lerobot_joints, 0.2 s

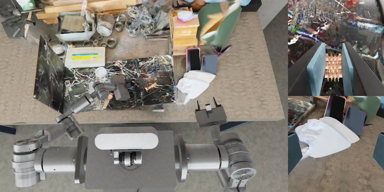R joints 59 -85 72 118 -46 -25 -153, 312 -409 137, 93 1 -37, 13 -95 29, 82. L joints -112 -95 145 -79 -28 57 21, 443 34 19, 21 -62 -76, -95 -31 -1, 17. Camera -8 -44 1207, 32 0 -95, -2 -100 0
{"right_j1.pos": 58.8, "right_j2.pos": -84.6, "right_j3.pos": 72.3, "right_j4.pos": 118.1, "right_j5.pos": -45.9, "right_j6.pos": -25.2, "right_j7.pos": -153.1, "right_grip.pos": 100, "left_j1.pos": -111.7, "left_j2.pos": -94.6, "left_j3.pos": 144.6, "left_j4.pos": -79.4, "left_j5.pos": -28.0, "left_j6.pos": 57.0, "left_j7.pos": 20.5, "left_grip.pos": 21}

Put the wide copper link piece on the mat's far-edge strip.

{"right_j1.pos": 58.8, "right_j2.pos": -84.6, "right_j3.pos": 72.3, "right_j4.pos": 118.1, "right_j5.pos": -45.9, "right_j6.pos": -25.2, "right_j7.pos": -153.1, "right_grip.pos": 100, "left_j1.pos": -111.6, "left_j2.pos": -94.7, "left_j3.pos": 144.4, "left_j4.pos": -79.4, "left_j5.pos": -27.9, "left_j6.pos": 57.0, "left_j7.pos": 20.6, "left_grip.pos": 14}
